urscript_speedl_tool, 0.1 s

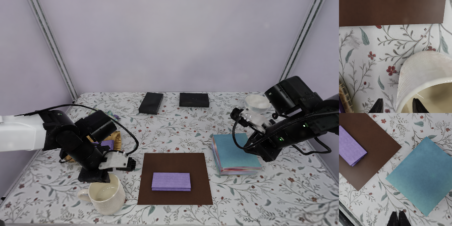R 218 403 319, -34 87 35, 71 0 70, 0. L -201 503 299, 18 98 11, -1 11 -99, 31. Camera 578, -1 64 77, 100 1 0

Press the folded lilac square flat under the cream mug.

speedl(in_tool([0.000, 0.000, 0.000, 0.00, 0.00, 0.00]), a=5) # right
rq_move(255) # right
speedl(in_tool([0.000, 0.000, 0.028, 0.01, 0.02, 0.00]), a=5) # left
rq_move(162) # left
